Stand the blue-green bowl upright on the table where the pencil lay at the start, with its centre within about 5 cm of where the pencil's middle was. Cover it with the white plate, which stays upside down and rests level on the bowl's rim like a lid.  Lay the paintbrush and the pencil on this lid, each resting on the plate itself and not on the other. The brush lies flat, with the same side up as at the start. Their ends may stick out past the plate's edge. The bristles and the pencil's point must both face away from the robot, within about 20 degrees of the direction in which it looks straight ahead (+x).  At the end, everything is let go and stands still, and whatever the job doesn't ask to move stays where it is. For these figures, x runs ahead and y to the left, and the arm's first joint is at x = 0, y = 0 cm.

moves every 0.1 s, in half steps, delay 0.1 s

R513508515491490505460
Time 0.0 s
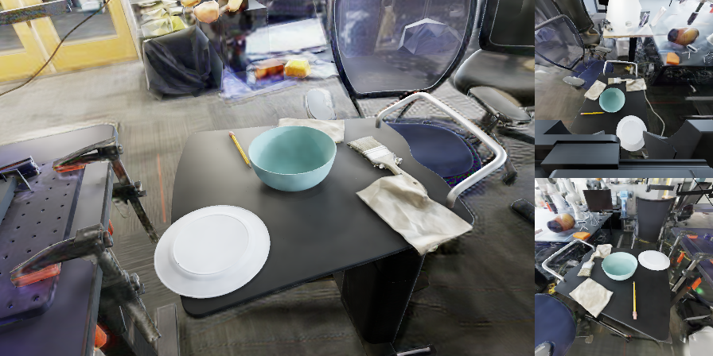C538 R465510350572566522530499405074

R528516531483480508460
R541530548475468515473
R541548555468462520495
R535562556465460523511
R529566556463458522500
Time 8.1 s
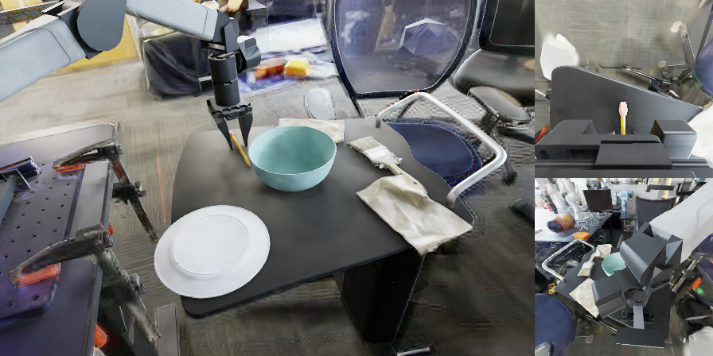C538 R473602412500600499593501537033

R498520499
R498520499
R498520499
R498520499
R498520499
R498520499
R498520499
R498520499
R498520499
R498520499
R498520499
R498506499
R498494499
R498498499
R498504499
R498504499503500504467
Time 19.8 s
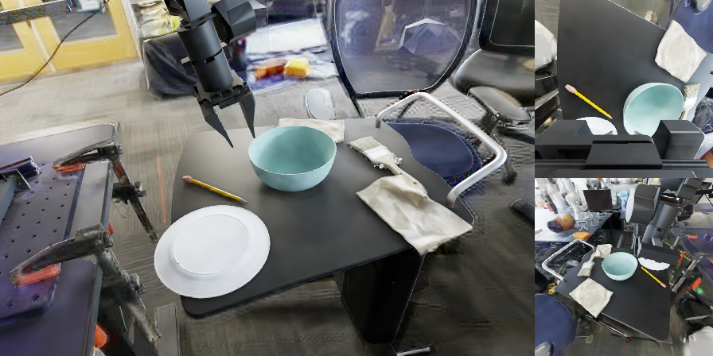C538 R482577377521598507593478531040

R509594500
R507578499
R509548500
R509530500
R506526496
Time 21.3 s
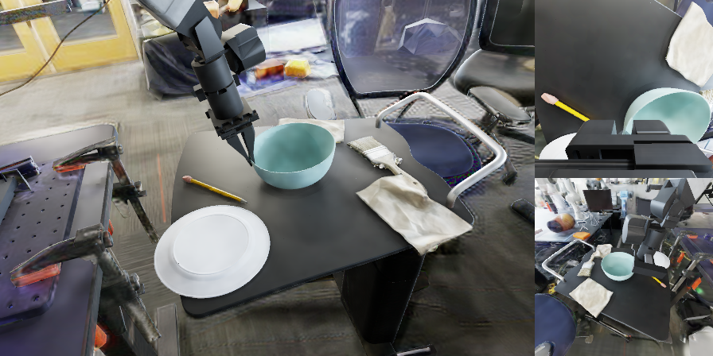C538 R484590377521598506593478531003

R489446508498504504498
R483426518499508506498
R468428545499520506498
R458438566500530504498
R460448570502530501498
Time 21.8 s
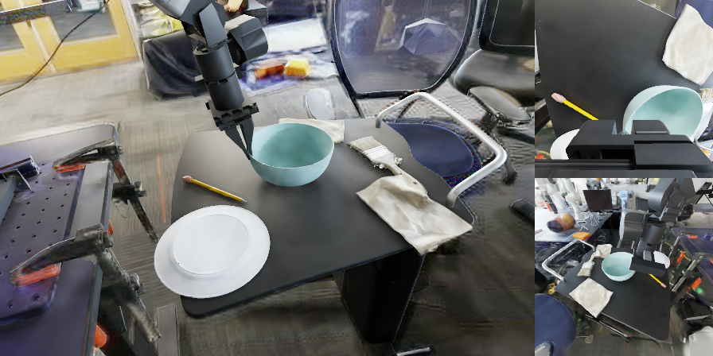C538 R483585379517598505595482527002

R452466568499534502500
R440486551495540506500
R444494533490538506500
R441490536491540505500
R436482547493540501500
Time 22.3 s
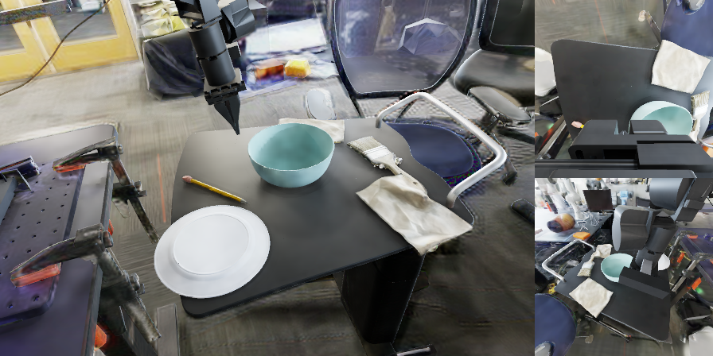C538 R476582395517598504598483510000

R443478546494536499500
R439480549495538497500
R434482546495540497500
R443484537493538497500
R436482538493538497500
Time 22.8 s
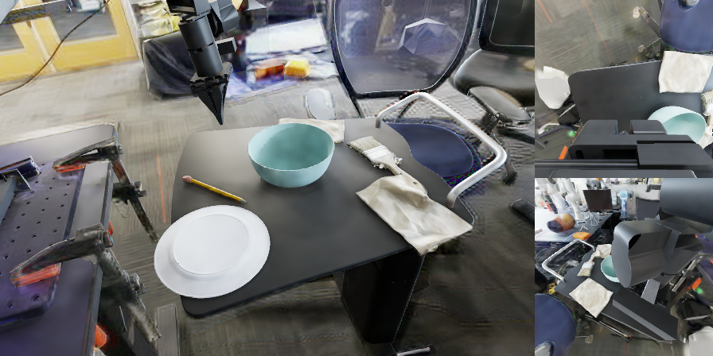C538 R466582406517599500598483491000

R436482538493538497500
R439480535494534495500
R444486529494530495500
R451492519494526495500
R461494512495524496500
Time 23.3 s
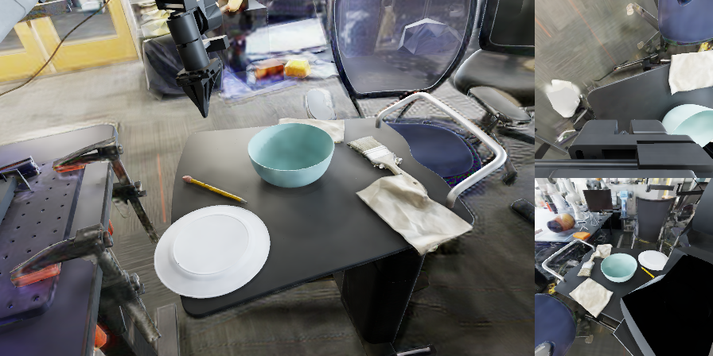C538 R455583415517598496595482475000

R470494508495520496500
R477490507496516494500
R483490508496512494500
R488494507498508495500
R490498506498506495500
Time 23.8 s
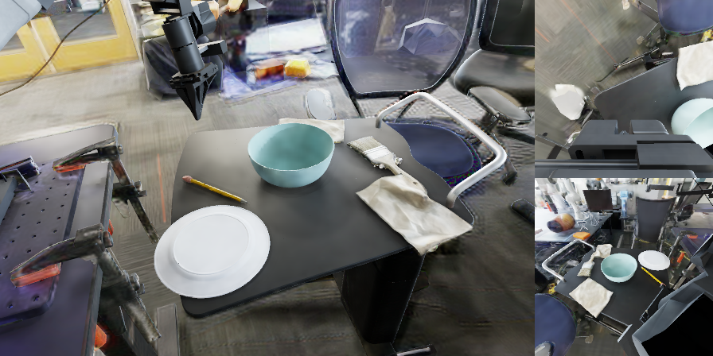C538 R451585417517598492592481467000

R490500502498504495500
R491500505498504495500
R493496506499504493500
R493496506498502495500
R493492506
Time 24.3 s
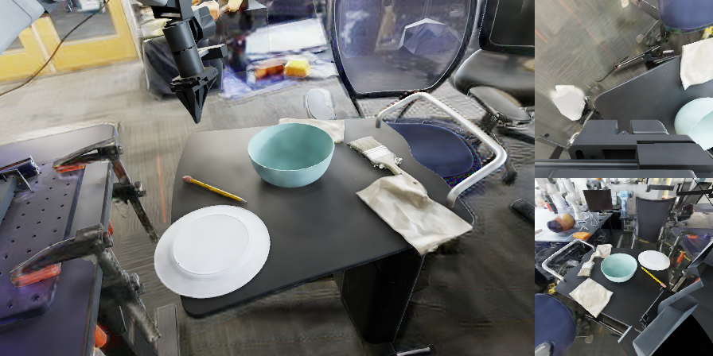C538 R450587417517598491592481465000

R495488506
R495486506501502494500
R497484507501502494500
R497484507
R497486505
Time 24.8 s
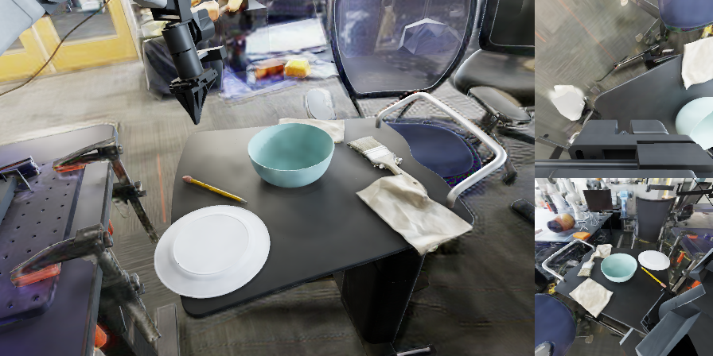C538 R450588417518598490591480465000

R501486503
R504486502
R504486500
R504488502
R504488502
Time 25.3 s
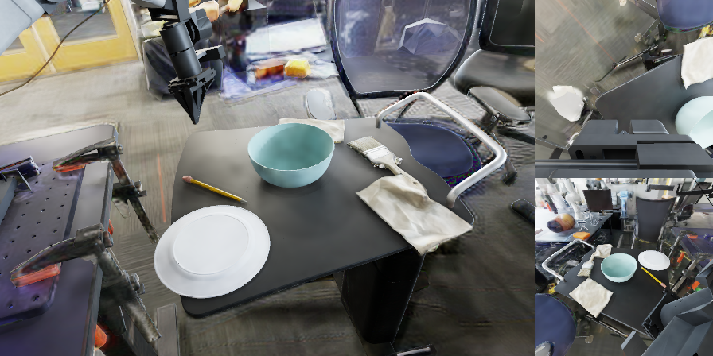C538 R449587418519598490591478465000

R524478482503500499540
R542468462503500499540
R545470461502498501533
R558472452502500501511
R559478446
R555480435
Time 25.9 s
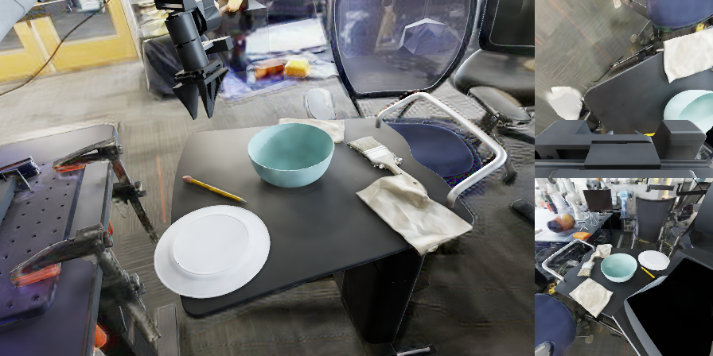C538 R456581412520598491590478463041

R537486454
R542488458505506503500
R546490455509514504500
R543492452511518505500
R548494445514528509500
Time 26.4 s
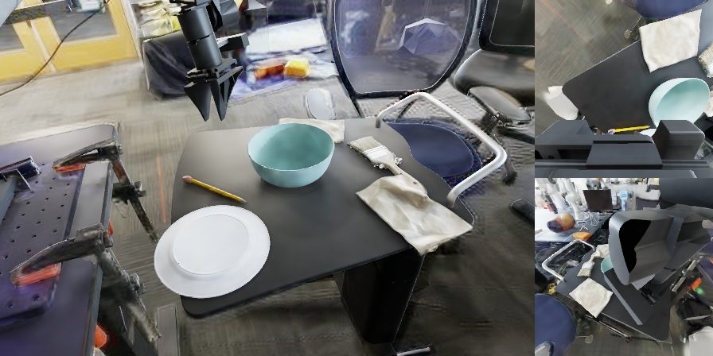C538 R465578401519598490588479457040

R546496449515536510500
R540500457517542510500
R534500465520544509500
R533498473522546510500
R531498477522548510500
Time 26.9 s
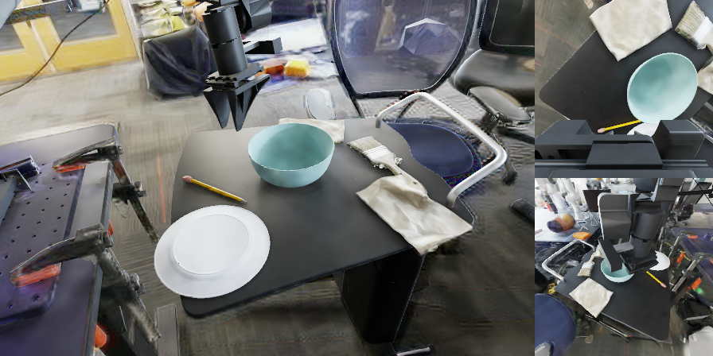C538 R475577389513599493575485435040

R533498478522550510500
R532502475521550512500
R527508471520550514500
R523514469519550516500
R523520466518550517500
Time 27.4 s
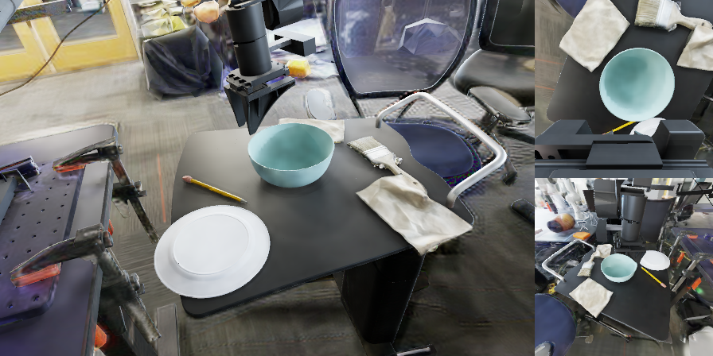C538 R483574382511599501551496414040

R523522466518550517500
R523526466518550517500
R522532464517550519500
R520536463517550521500
R519538465517546521500
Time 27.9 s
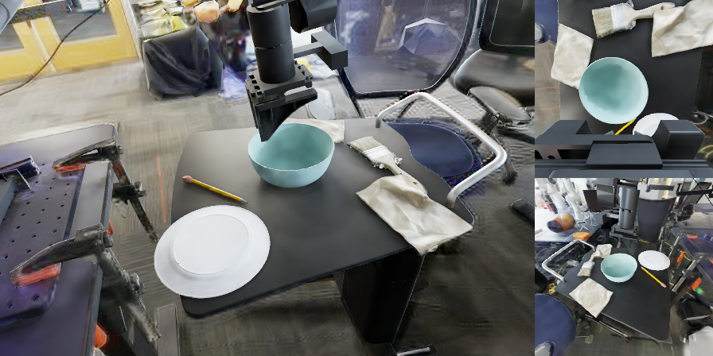C538 R490572374509599509521507402040

R508536477514534518500
R504534482514530518500
R502532487512526517500
R503534488512524517500
R502534486510522516500
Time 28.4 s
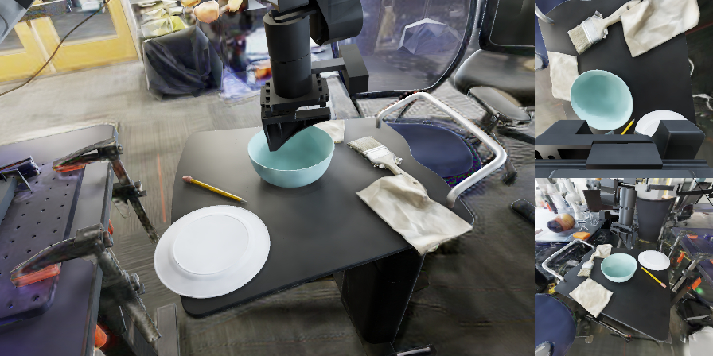C538 R495572368508599514498515401040

R500534487509516513500
R497534488509514513500
R498534490509514513500
R498534490509514513500
R502536487509516513500
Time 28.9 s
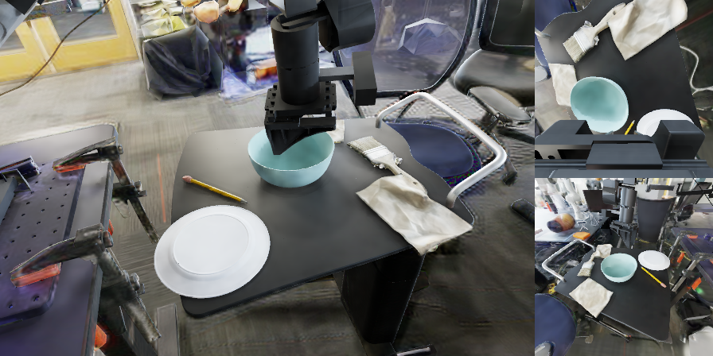C538 R497572365508598518488518402040

R498536490507512512500
R495536496506508512500
R493536501504504511500
R493536506504502511500
R491536505504500511500
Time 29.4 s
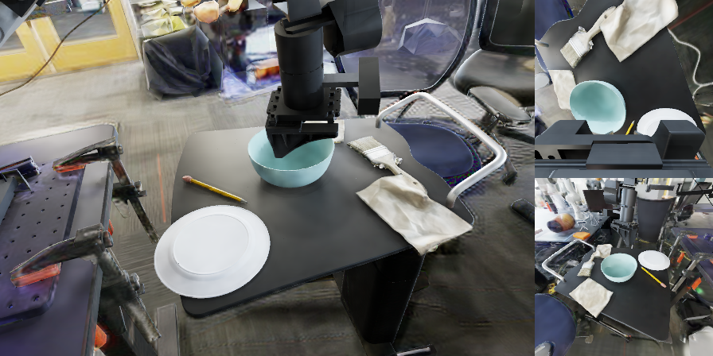C538 R498572363507598519482520404040

R491536505504500511500
R488530501502500510500
R491518500502500505500
hold
R503496499
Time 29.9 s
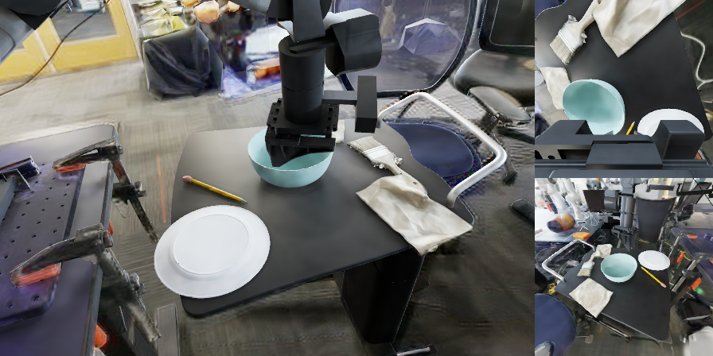C538 R496577364503598520481520404040

R504496497
R504496497
R504496497
R503496499
hold
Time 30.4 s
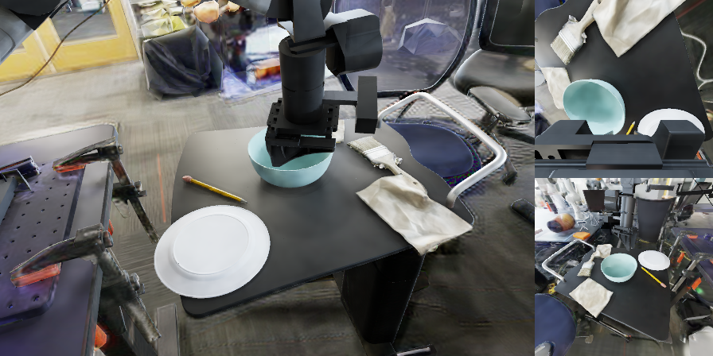C538 R496577364503598521480521404040

hold
hold
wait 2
R500496500
R500496500
R502494501
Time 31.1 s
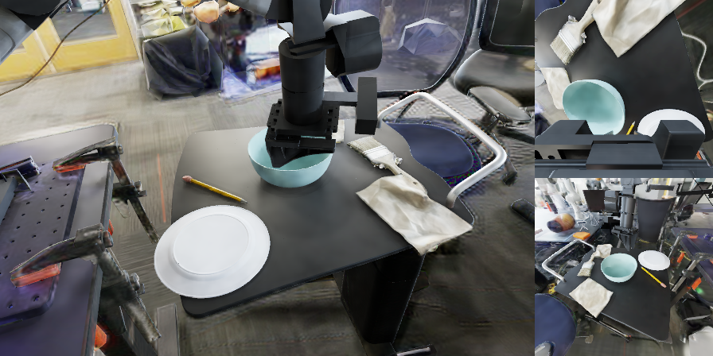C538 R496578363503598520480521404040

R503492499
R504492500
R504492500
R505508503
R508526506
R509544509
R506558512
R499566511
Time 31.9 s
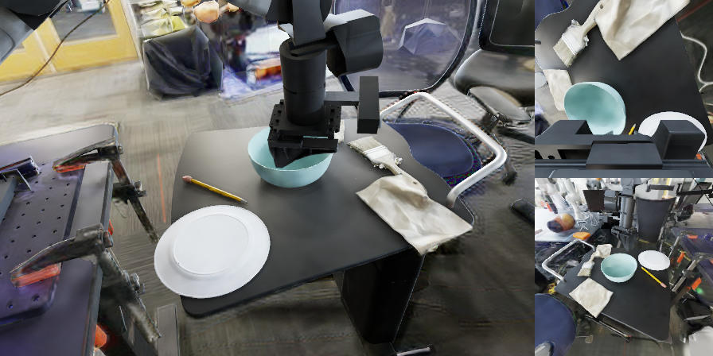C538 R498578364506598521481522404040

R494576508497500507500
R486582507497500512500
R481580507497500512500
R483572508497500512500
R487560509497500507500
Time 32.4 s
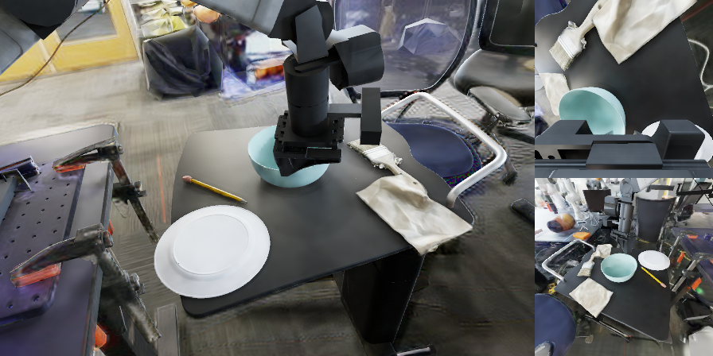C538 R500583364507597521481522404040

R487560509497500507500
R485562508498500510500
R481566507498500510500
R480564506497500512500
R480556506498500510500
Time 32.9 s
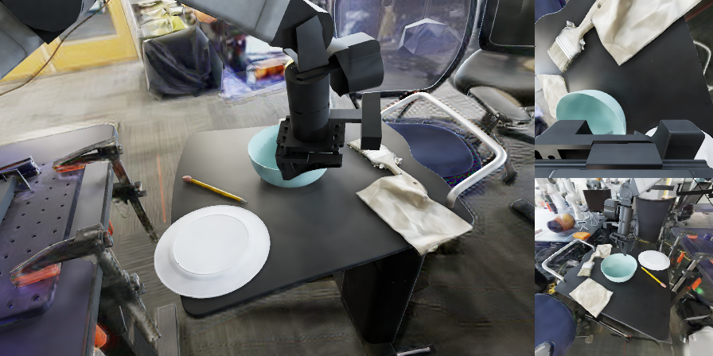C538 R500586365508597522481523404040

R480550506498500510500
R480548506498500510500
R478548505497500512460
R478548505497500512460
R479542503497500512475
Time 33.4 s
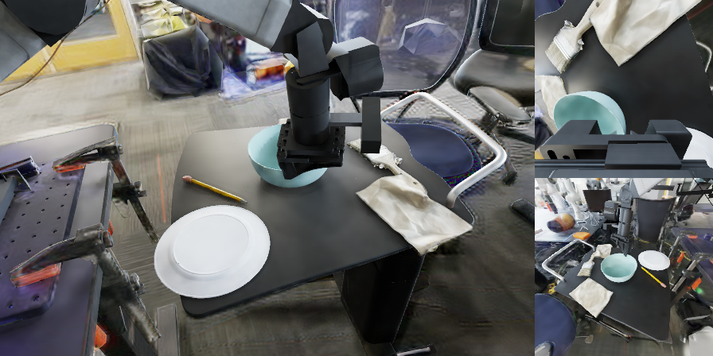C538 R500588365507597522481523404015

R486526502497500507500
R495510502
R495508502
R496508500
R496508500
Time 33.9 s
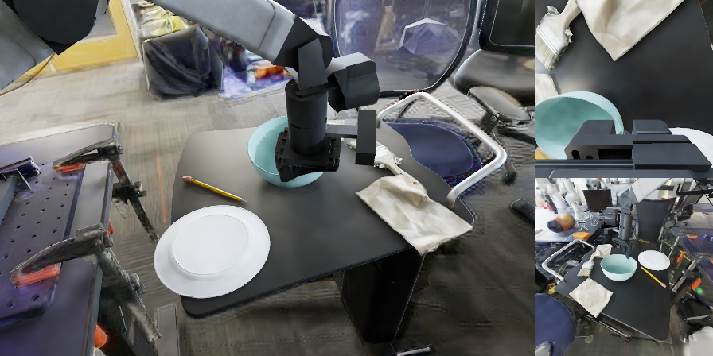C538 R499592365504598521480521404003

R496508500
R496508500
R496506500
R496506500
R496506500
R496506500
R496506500
R496504500
R496504500
R496504498
R496504500
R496504500
R496504500500500500523
R496504498499500502523
R496504498500500500520
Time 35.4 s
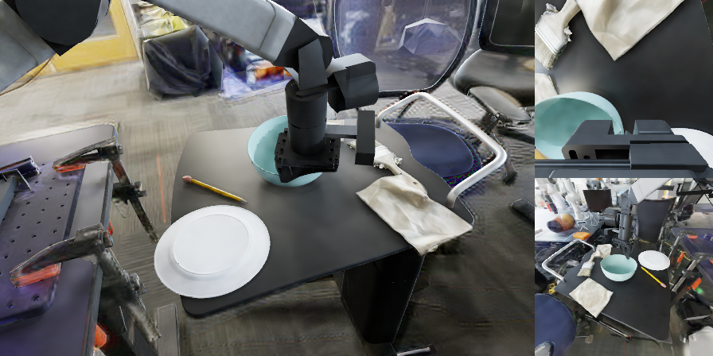C538 R498593366503598520480520404017

R506488496
R519472493503502493500
R527466495504502491500
R528466498499502493500
R528466502494502493500
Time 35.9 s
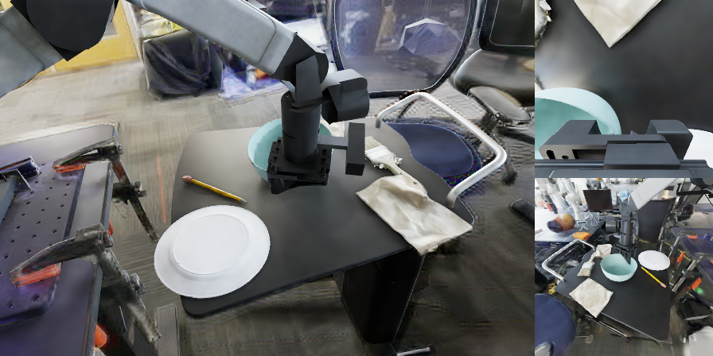C538 R495597367499598518481518404027

R522470506489502495500
R506486510484500501500
R491498509481500507500
R482508514480498510500
R473518510483498512500
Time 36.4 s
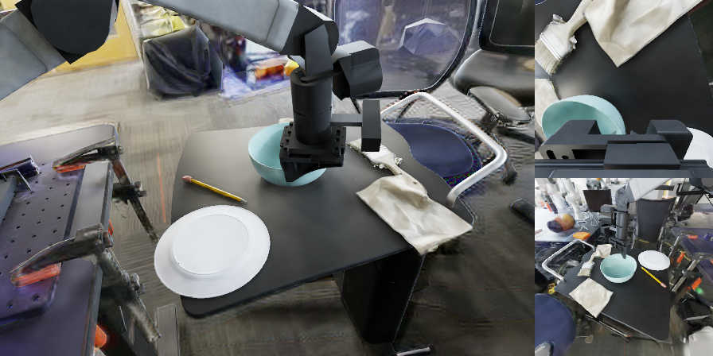C538 R501590367506599513480514403027

R472522502488500512500
R473522496492500512500
R481520498496500509500
R483518499497500507500
R484518501497500507500
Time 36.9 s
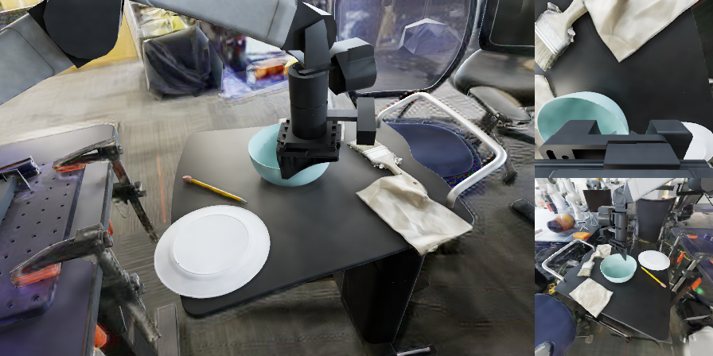C538 R499590368503600508481509402027

R487518500497500505500
R491514500
R496506500
hold
R501496503
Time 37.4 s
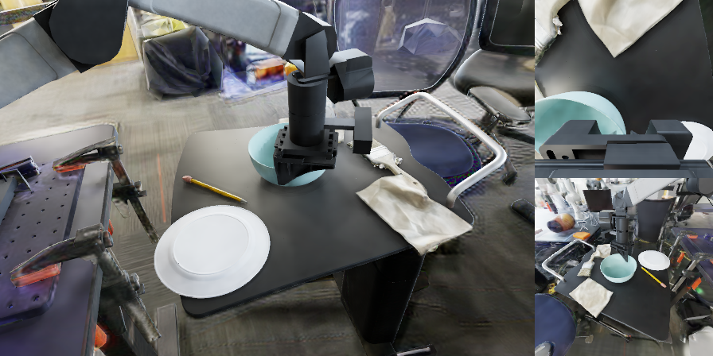C538 R498593368500600507480507402027

R501496503
R501496503
R501496503
R501496503
R501496503
R503496504
R505494503
R506494501
R506494501
R506494501
R507494494
R507492490
R506492483
R505492485
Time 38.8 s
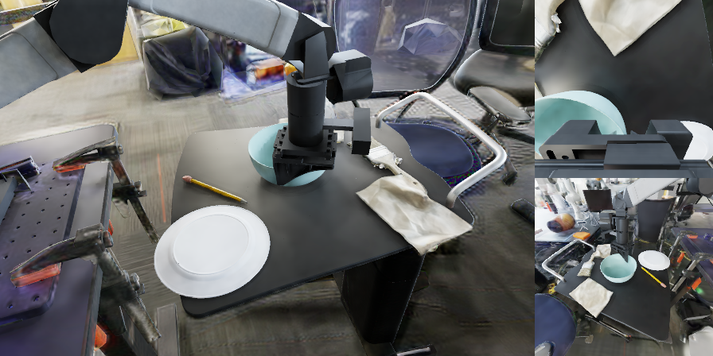C538 R497593368500600507480506402027

R504490486501500498474
R510484489501500498474
R510484489501500498487
R509486486499500497494
R509488486499500497494
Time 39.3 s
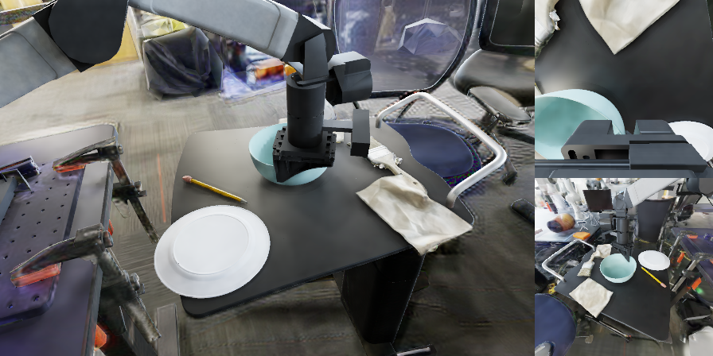C538 R497593368499600508480507402007

R509490486499500497494
R508490488
R504492491
R503494495
R501496498
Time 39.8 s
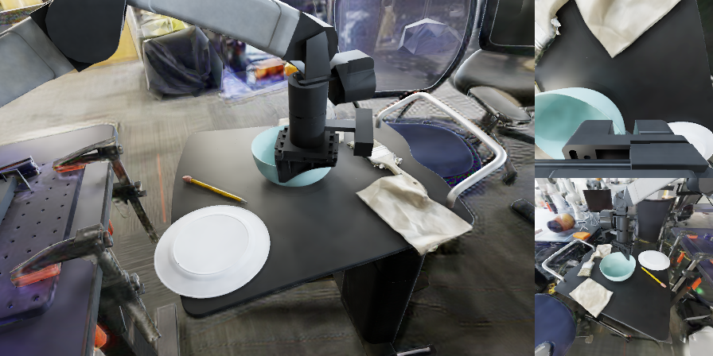C538 R498592366500600508480508402006

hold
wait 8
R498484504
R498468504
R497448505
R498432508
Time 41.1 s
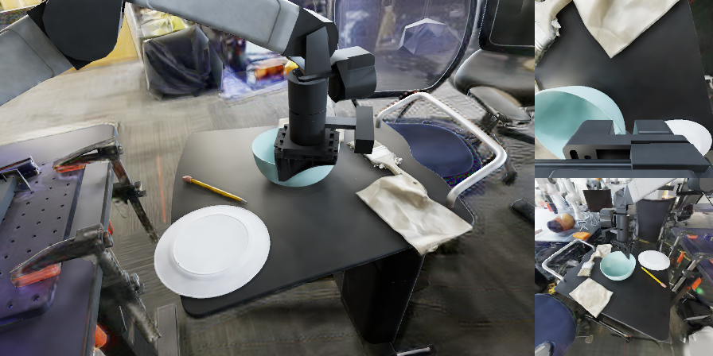C538 R497591366500600506480506402005

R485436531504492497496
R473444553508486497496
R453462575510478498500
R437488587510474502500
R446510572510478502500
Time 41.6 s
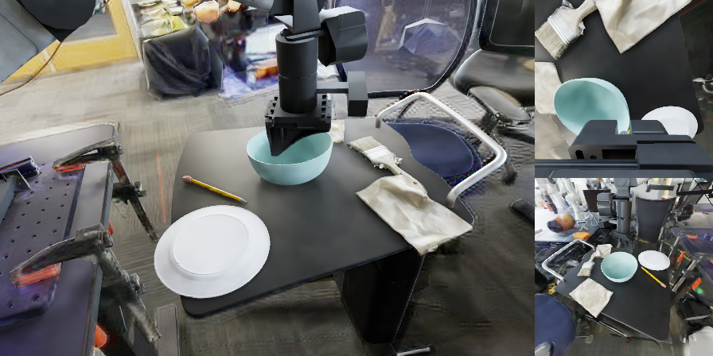C538 R493579370501600505487505401000

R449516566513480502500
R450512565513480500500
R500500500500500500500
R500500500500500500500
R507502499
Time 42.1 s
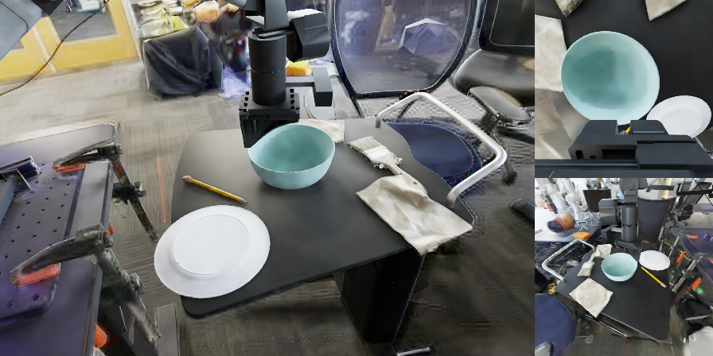C538 R483580378497600505498504400000

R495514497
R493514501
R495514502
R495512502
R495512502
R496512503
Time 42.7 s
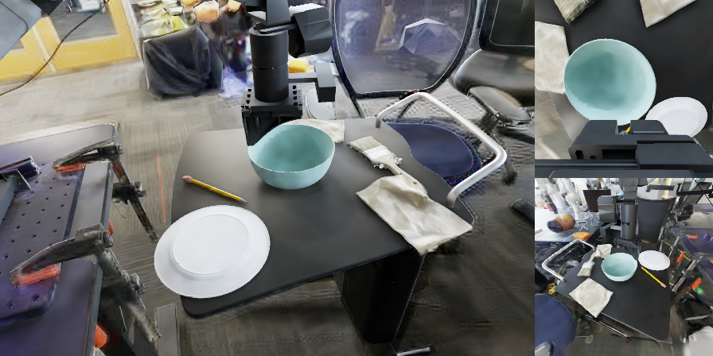C538 R483579378498600504498504400000

R498510504
R498510504
R498510504
R498508513501486498540
R496506522501470494540
R496504531498456490533
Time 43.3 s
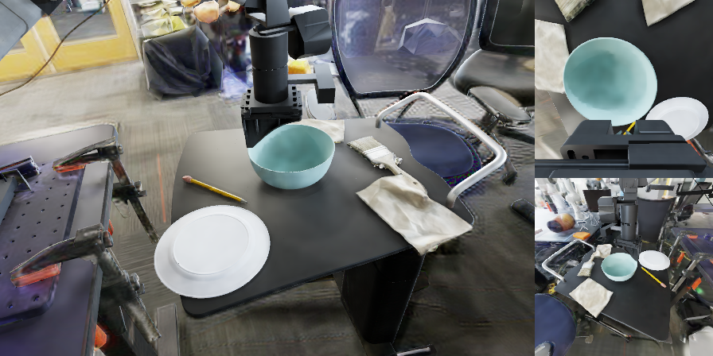C538 R483580378498600504500504400018

R497504539498448486511
R497502543496444485500
R503500541495444482500
R507496537493446481500
R511496534493446481500
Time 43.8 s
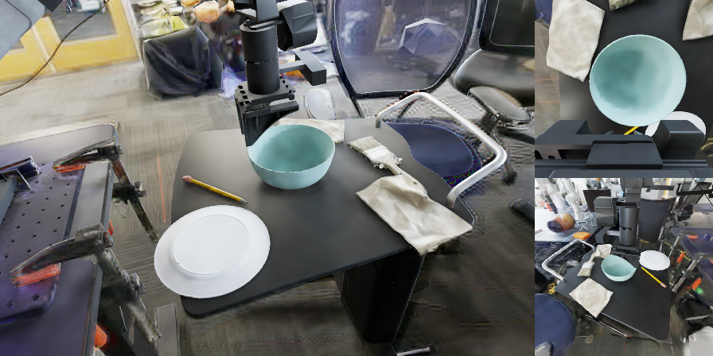C538 R481580385502600505529504405040

R512492535492446479500
R514490540492444479500
R515490543493444477500
R516488545493444477500
R519498544495448478500
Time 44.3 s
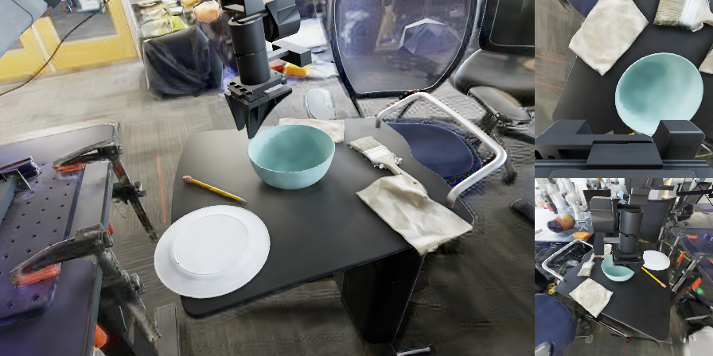C538 R481581391509600504559498419040

R522506543494450480500
R525524532495466482500
R526540521495478487500
R522542510495490491500
R517546506495494496500
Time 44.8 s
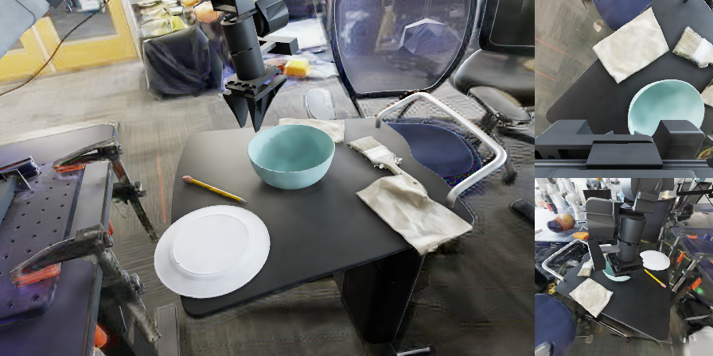C538 R483583397516598506575492435040

R514538507497496496500
R517532510498496495500
R517528510499498493500
R515520510499498493500
R514520509
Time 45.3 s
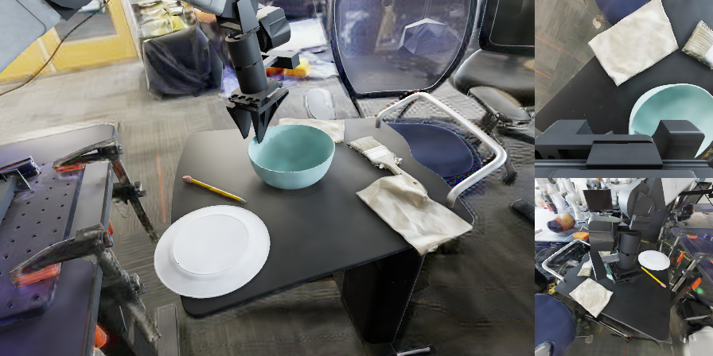C538 R483589397516599506577491436040

R513524506
R509528504
R510530502
R510524502
R510516502
